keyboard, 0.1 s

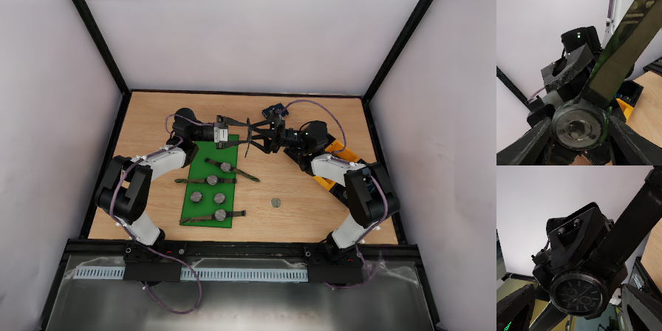R 36 672 499, -99 -13 3, -13 99 10, 70. L 17 671 499, 100 -6 -5, -1 57 -82, 43. Camera 972, 3 87 50, 100 -3 0

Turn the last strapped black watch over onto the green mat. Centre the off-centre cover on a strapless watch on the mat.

R> z2 L> a1 x8
